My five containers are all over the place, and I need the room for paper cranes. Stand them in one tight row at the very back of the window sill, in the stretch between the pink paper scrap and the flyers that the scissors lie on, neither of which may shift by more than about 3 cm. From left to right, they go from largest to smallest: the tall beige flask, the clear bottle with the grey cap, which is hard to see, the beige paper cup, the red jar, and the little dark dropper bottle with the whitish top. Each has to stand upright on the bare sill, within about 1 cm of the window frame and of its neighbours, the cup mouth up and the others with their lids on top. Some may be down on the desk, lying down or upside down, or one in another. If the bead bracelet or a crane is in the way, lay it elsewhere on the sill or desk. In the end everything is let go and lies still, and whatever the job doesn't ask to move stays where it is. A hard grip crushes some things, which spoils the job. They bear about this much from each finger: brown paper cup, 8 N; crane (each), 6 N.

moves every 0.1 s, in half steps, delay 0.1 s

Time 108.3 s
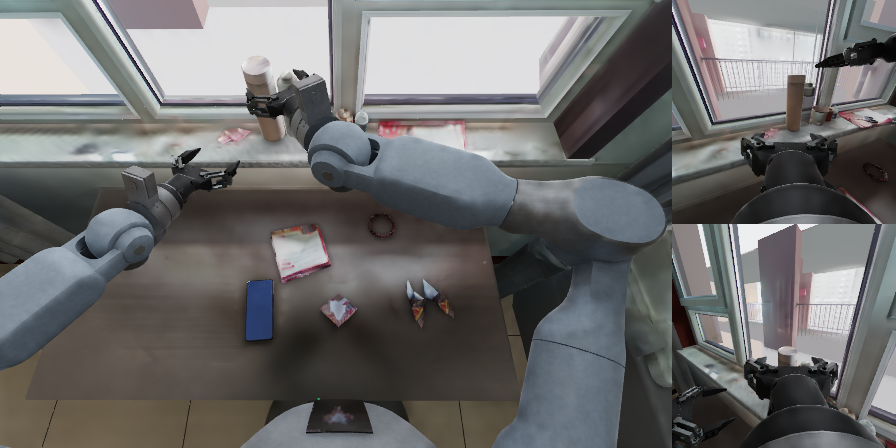C565 R464620391451525584586501550103e583597293 L433656370533538586594499465103e361606229

hold
hold
hold
hold
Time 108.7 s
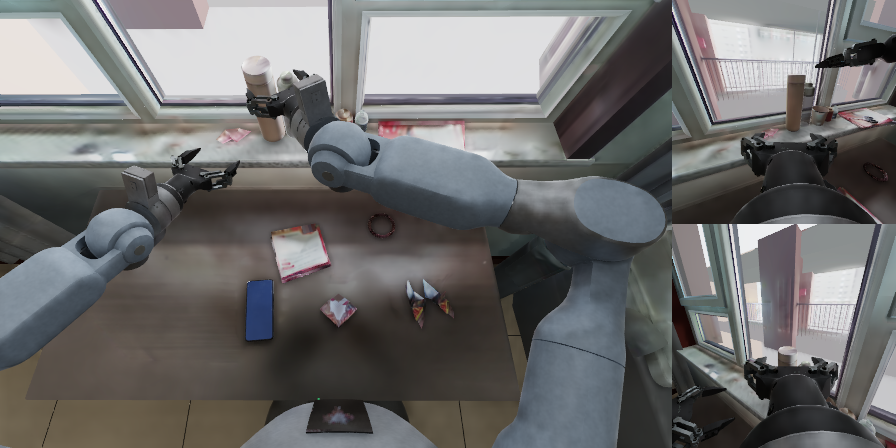C565 R464620391451525584586501550103e583597293 L433656370533538586594499465103e361606229

hold
hold
hold
hold
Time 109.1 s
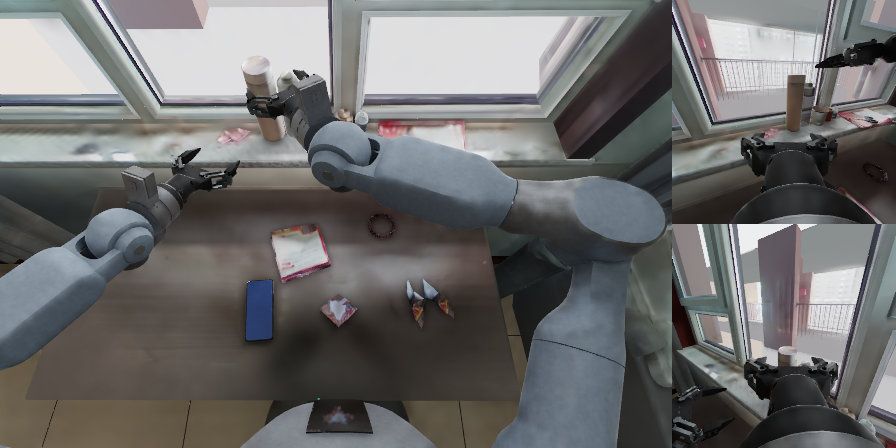C565 R464620391451525584586501550103e583597293 L433656370533538586594499465103e361606229

done
